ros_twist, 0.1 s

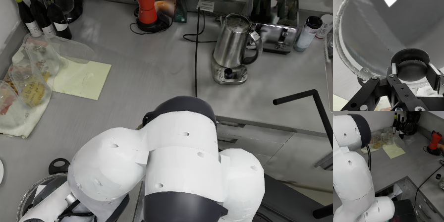R -219 474 181, 14 40 -91, -94 34 1, 46. Camera -174 62 1142, 42 25 -87, 52 -85 0

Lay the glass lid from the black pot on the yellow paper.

twist: {linear: {x: 0.129, y: 0.092, z: 0.061}, angular: {x: 0.00, y: 0.02, z: 0.00}}
gripper: {position: 0.005}
